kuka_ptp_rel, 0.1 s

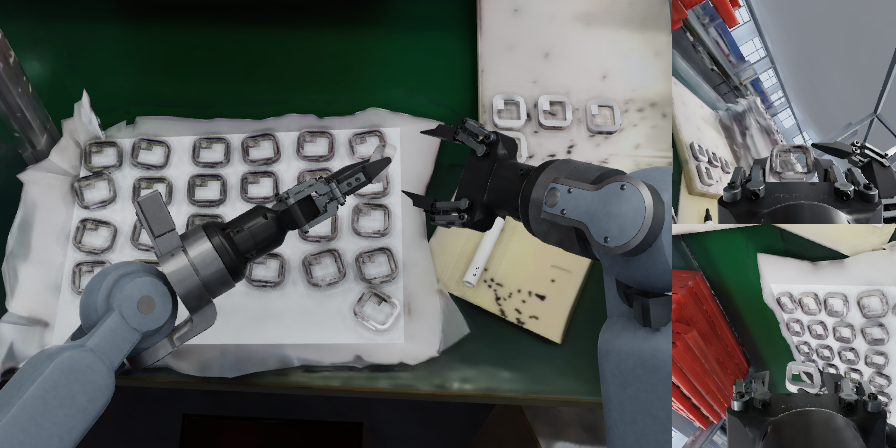R joints -18 70 18 84 151 20 77, 673 -106 229, 53 58 -62, -84 26 -48, 60. L joints 18 -66 21 -65 -98 17 27, 684 -62 206, 55 -83 9, -49 -23 84, 50. Camera 228 -42 989, 44 2 -90, 5 -100 0

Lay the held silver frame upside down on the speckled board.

R: PTP_REL {A1 -0.55, A2 0.82, A3 1.08, A4 -0.26, A5 0.63, A6 1.10, A7 -0.76}
R: GRIP(60.7)
L: PTP_REL {A1 -0.21, A2 -0.84, A3 -0.09, A4 1.65, A5 -0.24, A6 0.21, A7 1.76}
L: GRIP(35.5)
